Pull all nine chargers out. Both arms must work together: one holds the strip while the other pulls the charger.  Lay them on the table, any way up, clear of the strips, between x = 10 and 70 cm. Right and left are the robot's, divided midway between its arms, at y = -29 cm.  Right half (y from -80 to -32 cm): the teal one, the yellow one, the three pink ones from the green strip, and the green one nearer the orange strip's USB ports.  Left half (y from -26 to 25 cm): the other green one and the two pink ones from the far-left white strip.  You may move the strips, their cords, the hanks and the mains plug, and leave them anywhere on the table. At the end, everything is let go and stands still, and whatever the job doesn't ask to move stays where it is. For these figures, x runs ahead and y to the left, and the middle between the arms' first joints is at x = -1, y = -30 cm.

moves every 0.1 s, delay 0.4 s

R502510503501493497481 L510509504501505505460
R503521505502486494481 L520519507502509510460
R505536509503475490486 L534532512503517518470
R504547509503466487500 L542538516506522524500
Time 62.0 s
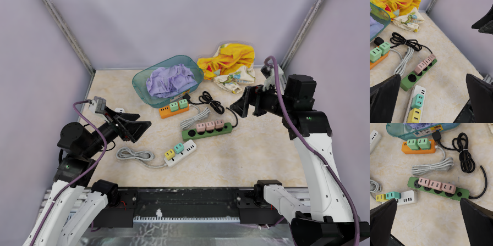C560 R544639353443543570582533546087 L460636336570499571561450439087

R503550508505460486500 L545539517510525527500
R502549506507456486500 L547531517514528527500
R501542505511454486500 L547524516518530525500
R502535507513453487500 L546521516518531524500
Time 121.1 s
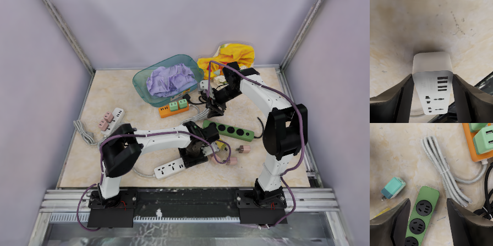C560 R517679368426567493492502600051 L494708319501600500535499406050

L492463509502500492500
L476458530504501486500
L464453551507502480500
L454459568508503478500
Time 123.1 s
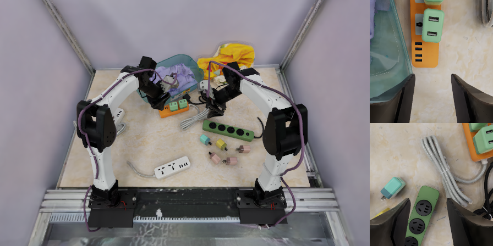C560 R517679368426567494492501600051 L466689385546587515537497407048

L508498502502503496500
L504499500501502498500
hold
L499501498
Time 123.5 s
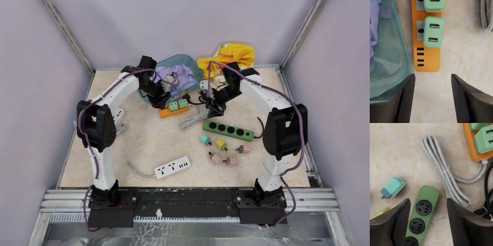C560 R517679368426567493492501600051 L468688387549586516535498406048

L498502498
L498501498
L498501499
L498500499
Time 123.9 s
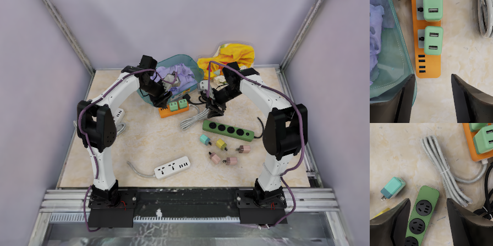C560 R517679368426567493492501600051 L470687388553583517532499405048

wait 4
L508506502497500507491
L517512505495500513491
L526523509494500517492
L528535509494499518500
L515537503494496515500
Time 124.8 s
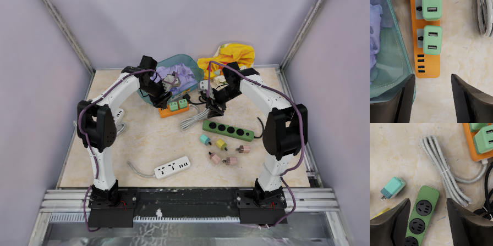C560 R517679368426567493492501600051 L470688387553583517532499405047

L505531503496495510500
L497518504498494506500
L495509506500495503500
L496507506501495503461
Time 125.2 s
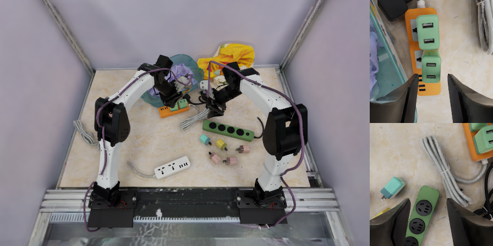C560 R517679368426567493492501600051 L480692390545588512527500404038

L496506506501496502461
L497506504500496502474
L496506504500497502474
L496506504500497502474
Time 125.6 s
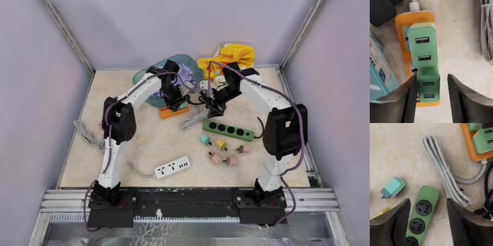C560 R517679368426567493492501600051 L482699389539592509528498404032

L493500498500495502490
L489493491500494502490
L480492471500492502490
L470491453500491502490
L465492443499490503490
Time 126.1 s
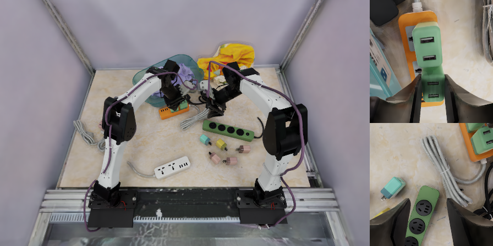C560 R517679368426567493492501600051 L482699389538592510529498404026

L468493446500489502490
L480496467502490500490
L488500482504490500490
L494500494503493500490
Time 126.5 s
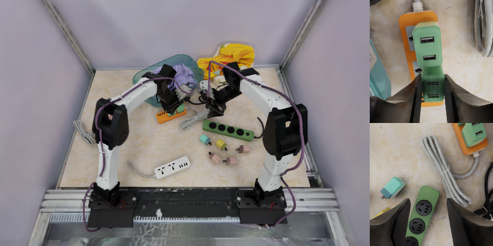C560 R517679368426567493492501600051 L477699380537592512534498406026

L496500498502495501490
L496500499501497501540
L496499498501498502540
R487502505500496501500 L495499498503499496537
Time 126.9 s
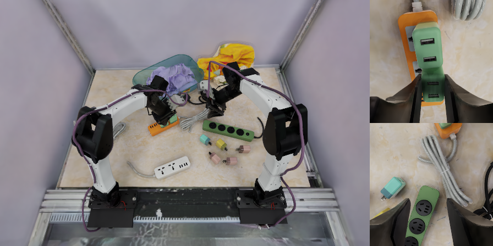C560 R517679368426567493492501600051 L470699368536592514542497409026

R475504509499492503500 L495495501507499490500
R453508517499484505500 L494492502512499480500
R438507523499479508500 L495484507517500471500
R431507520499475510500 L497479513522500463500
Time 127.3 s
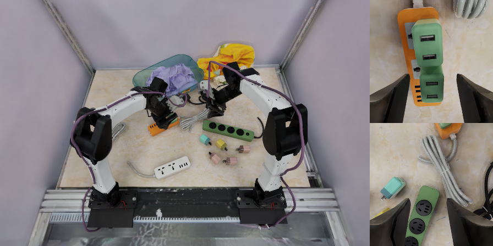C560 R517679368426567493492502600051 L469701367535593515545498411064

R432508512498474511500 L500478516525502459500
R449507499496479510500 L505478517526504459500
R465505490495484508500 L506478516525505462500
R486499485494490505500 L507478515522505469500
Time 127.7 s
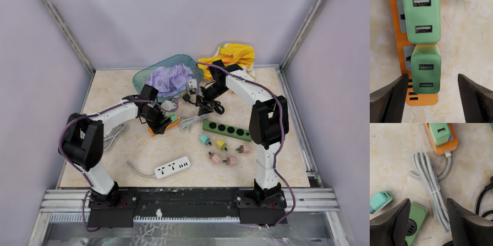C560 R504684375427566483478502598051 L463704363545587521548496413065

R495490489496495504500 L508477513519506474500
R499487493498497504500 L511473514516506481500
R500489494498498504500 L510476512513505487500
R499489496499499504500 L509482508508504492500
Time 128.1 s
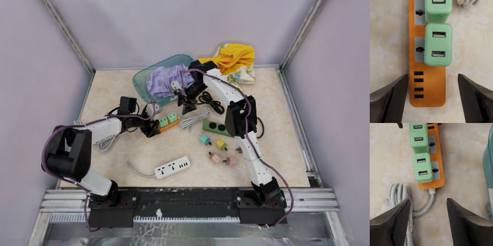C560 R487691378428561467459500591051 L460704364569563536550495414065

R498489497499499504500 L506488504505504494500
R499490499499500504500 L504492502503503495500
R499491500 L504493501502503496500
R500495501 L502495501501502497500
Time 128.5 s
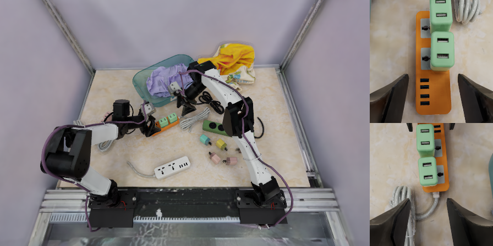C560 R486691377429560464456502590051 L461700366578547541548498412065

R501497502 L501498500
R502497502
R501498502
R501498501
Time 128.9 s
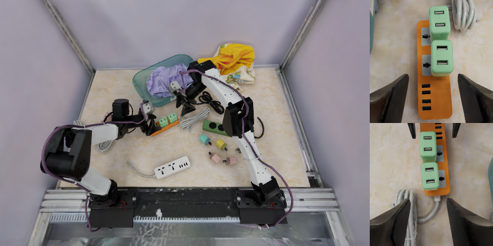C560 R486689376427557462455502589051 L462698367581543541546499411065

hold
hold
hold
hold
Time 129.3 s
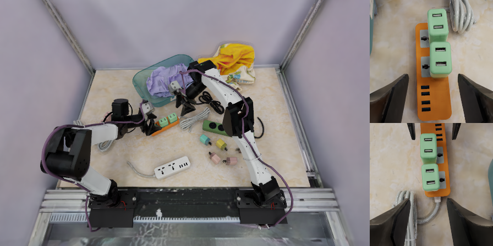C560 R485689376427557462455502589051 L462698367582541540545498411065

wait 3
L500510501501499499500
L500520501502499498500
L500530501502499497500
L501534499503499496500
L502525502505499495500
L503517504507499494500
L502507504507500496492
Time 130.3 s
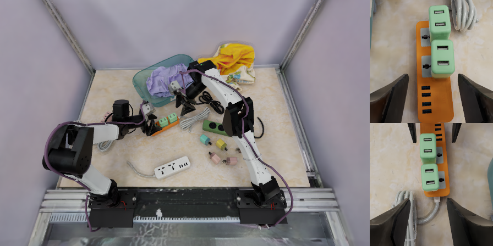C560 R485689376427557462455502589051 L462702367582541541545498411065

L501507500503499498492
L499507496499499499460
L498507496498499501460
L498507496498498501460
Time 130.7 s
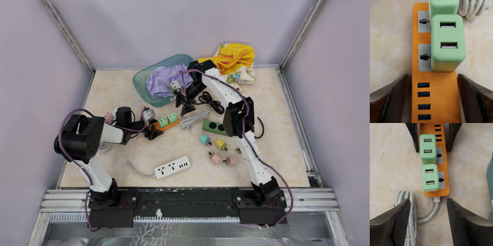C560 R485688376427557463455501589051 L462710367583538542546498411065

L498507496498499501460
L498507496498499501460
R493510493500502499500 L498504496498502502490
R486518485500504499500 L498502496498505502490
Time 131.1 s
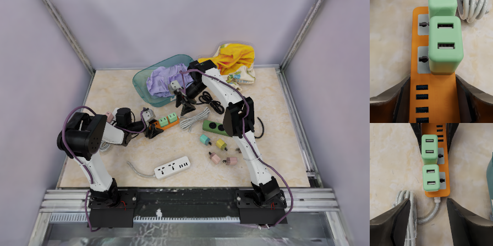C560 R485688376427557463455501589051 L463710368584533543545499411050

R479528483501505500500 L498502495498507502490
R468528490505504502500 L499502495498508502490
R465524499507502503494 L499502495498506501490
R468523503506502503494 L500503495498505501490
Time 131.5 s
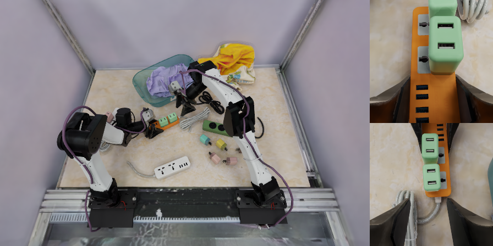C560 R486690374427557462456504590051 L463710368584533543545499411050

R473519499503500503487 L500509494496501502490
R477516494501498502491 L499516494494499504490
R481511490499497501460 L499516494494499504490
R486510489497498500462 L500515494494499504490
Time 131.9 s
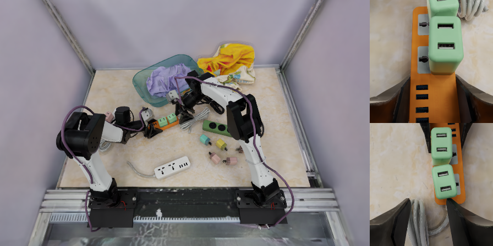C560 R483698370426558466461504592048 L462710368586533539541499409050

R492511490495499500474 L499515494494499504490
R493511488495498499475 L499515494494499504490
R493511488495498499475 L499515495494498504490
R491499489494498502490 L499515495494499504490
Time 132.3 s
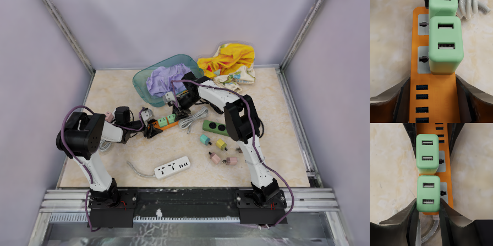C560 R478700372424558470461497592026 L462710368586533538541499409050

R490486489493498504490 L498514496494498504490
R488472491492498507490 L498514496495498504490
R486459492491498510490 L498514496495498504490
R485447493491498512490 L498514496495498504490
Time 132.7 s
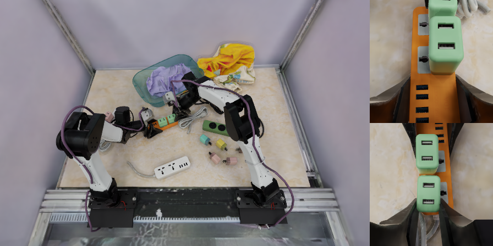C560 R478700372424558470462497592026 L462710368586533538541499409050

R483437494492498515490 L497515496494498504490
R482428494493497517490 L496516496493497504490
R481422495494497518490 L495518495493496505490
R487443494495498514490 L497515495494498504490
R496473493494499506490 L497514495495498504490
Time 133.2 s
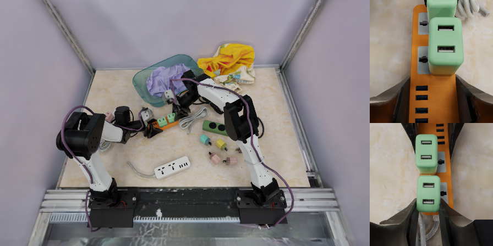C560 R479697372425559468462502593026 L463709368587532538540501408050

R506496491495499496490 L498507496497500502490
R512499493500500490490 L500501497499501501490
R510498496502500491490 L500501497
R508503500503500493490 L501502496
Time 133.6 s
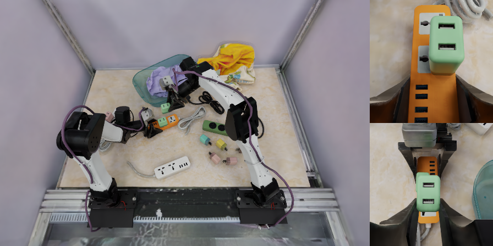C560 R474677372418546466460497592026 L462710368586533538541499409049

R505501503504499496490 L501502496
R503499505504499498490 L501502496
R502498506505499499490 L501502496
R501501506504500499490 L501502496
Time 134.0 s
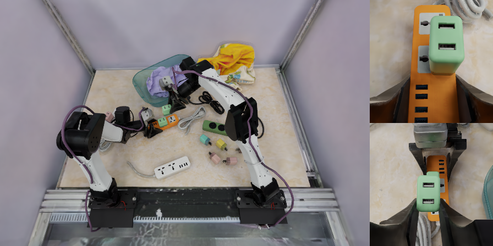C560 R476676369421550464460504592026 L462710368586533538541499409049

R501505505 L501502497
R501505504 L500502497
R501504503 L499502497
R500503502 L499502497
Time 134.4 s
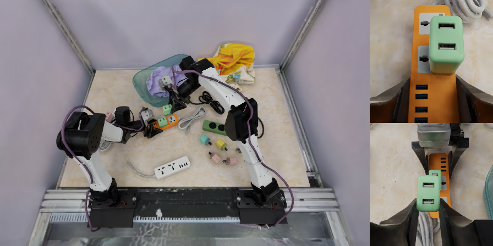C560 R476675369422552465460503592026 L462710368586533538541499409049

R500502502 L499501498
R500502501 L500501498
L500502498
hold
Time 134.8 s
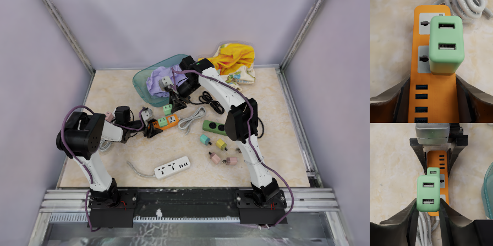C560 R477676369423553465460501592026 L462710368586534538540500408049

hold
hold
hold
hold
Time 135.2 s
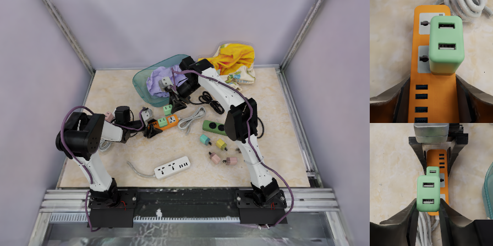C560 R477676369423553465460502592026 L462710368586534538540500408049

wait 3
R498506487503498495490 L500501499
R495512473506496490490 L499500500
R492521450512493480490
R486516433519490475490
R484510429525488472490
R485511434528489471490
R493523455528491470490
R502536472527494468490
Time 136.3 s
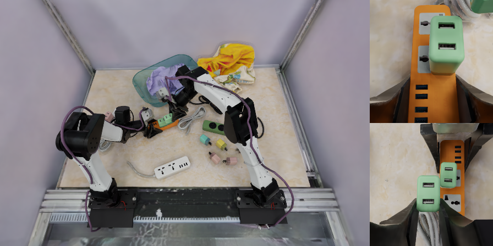C560 R476686360433564462456507589026 L462710368586534538540500408049

R508537492523497472490
R511538503519499474490
R513534508513501481490
R510523508509502488490
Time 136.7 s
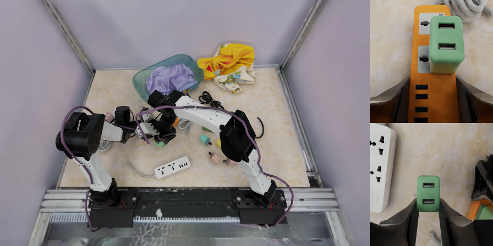C560 R469691335460586468440502580026 L462710368586534538540500408049

R507511505506502494490
R505509501504501496490
R505510499503501496490
R504509499502501497490
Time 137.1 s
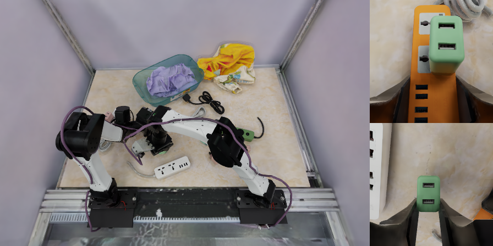C560 R469702333479596481437502578026 L462710368586534538540500408049

R504505498502501497521
R504502498502501497521
R504486498502500497520
R504469498502500497500
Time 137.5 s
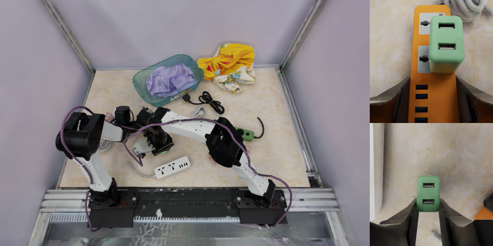C560 R470704335482597484438501579026 L462710368586534537540499408049

R506457516497503506508
R510451532492506514508
R518461550485508523506
R523465566481510530500
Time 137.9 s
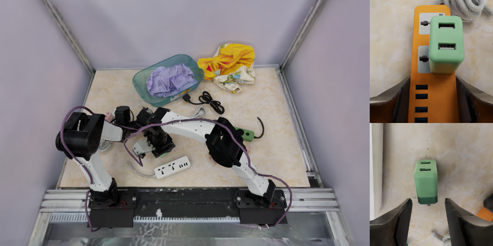C560 R470704335482597485438501579046 L462710368586534537540499408049

R515466566480509537500
R503467556480507541500
R489478537480504540500
R480493520478502538500
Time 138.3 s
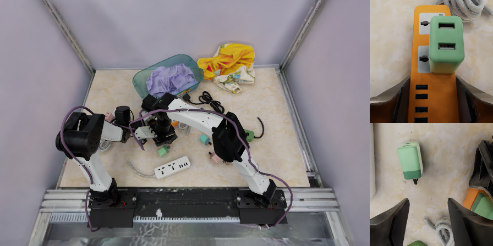C560 R473696346469593479445501584053 L462710368586534537540499408049

R472507502481500531500
R467510494485500526500
R465519487490500518500
R463526487494500512500
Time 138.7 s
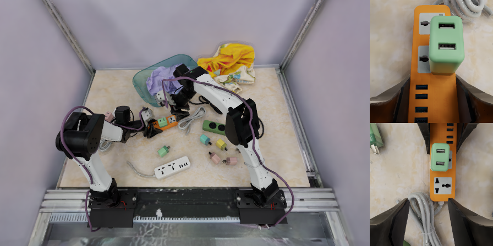C560 R480687368436572473459498591053 L462710368586534537540499408049

R463524488497499508493
R465521490498499506493
R475518493498499504484 L500504499499500501490
R487517495497500502489 L499507499498499501490
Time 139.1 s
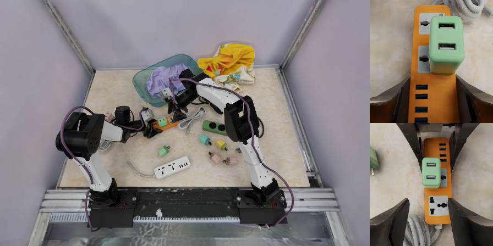C560 R474694369422552466461502592053 L462710368586534537540499408049

R494512495497500501460 L499507499
R497508494496500500463 L499507499
R496506497499500501473 L499507499
R496506498500500501475 L499507499
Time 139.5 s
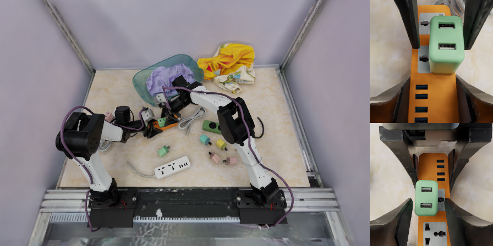C560 R465699367420549466460499592041 L462710368586534537540499408049

R496506498500500501475 L498507499
R496506498500499501475 L498507499
R495490498500499502490 L498507499
R495474499499499504490 L499507499
